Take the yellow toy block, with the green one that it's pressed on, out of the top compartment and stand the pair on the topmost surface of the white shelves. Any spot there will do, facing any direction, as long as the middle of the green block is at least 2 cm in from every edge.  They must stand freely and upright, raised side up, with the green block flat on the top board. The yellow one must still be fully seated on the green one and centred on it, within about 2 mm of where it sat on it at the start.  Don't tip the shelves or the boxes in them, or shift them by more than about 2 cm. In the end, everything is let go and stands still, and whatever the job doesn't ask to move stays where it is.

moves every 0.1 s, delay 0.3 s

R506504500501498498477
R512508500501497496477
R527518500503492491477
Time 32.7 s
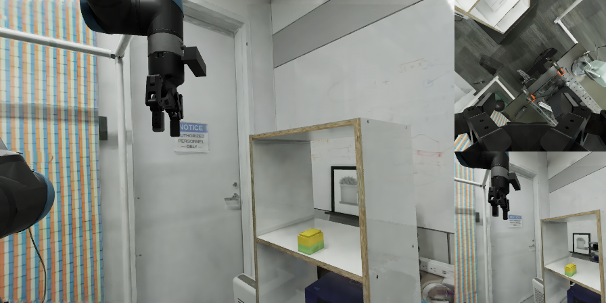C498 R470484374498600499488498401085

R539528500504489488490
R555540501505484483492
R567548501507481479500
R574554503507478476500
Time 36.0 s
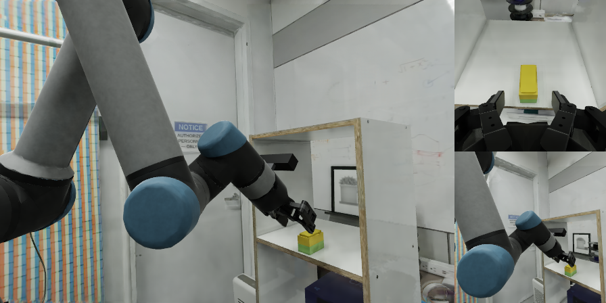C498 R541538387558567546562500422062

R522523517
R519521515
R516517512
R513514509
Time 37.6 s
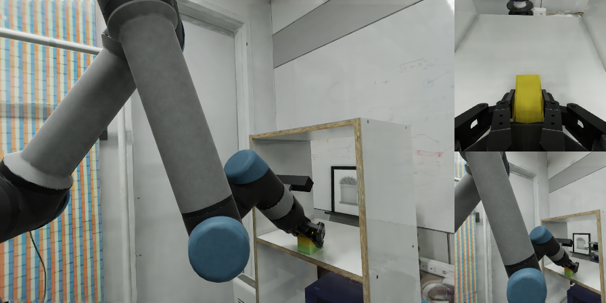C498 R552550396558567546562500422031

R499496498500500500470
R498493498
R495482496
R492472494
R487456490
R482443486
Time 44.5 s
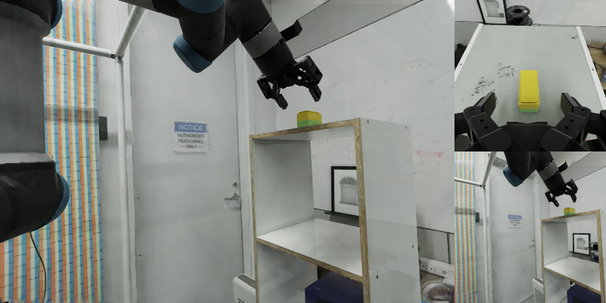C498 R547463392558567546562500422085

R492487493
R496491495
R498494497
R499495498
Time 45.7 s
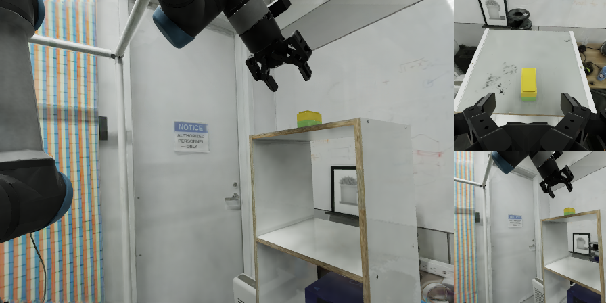C498 R542455387558567546562500422085

hold
hold
hold
hold
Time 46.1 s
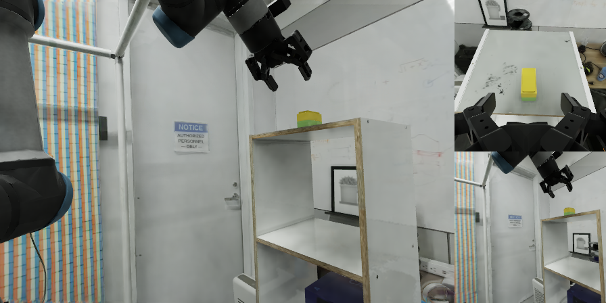C498 R542455387558567546562500422085

hold
hold
hold
hold
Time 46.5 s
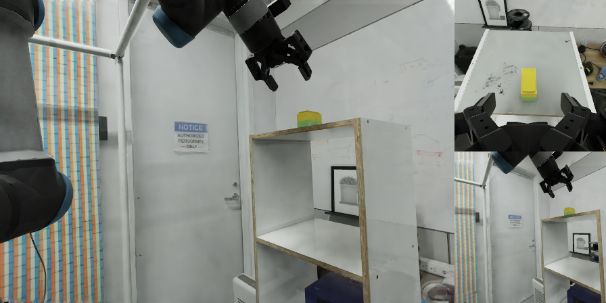C498 R542455387558567546562500422085

hold
hold
hold
hold
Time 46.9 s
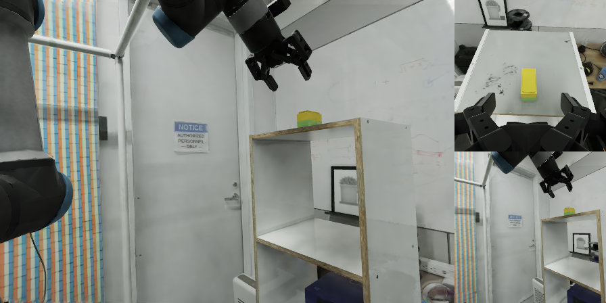C498 R542455387558567546562500422085

done
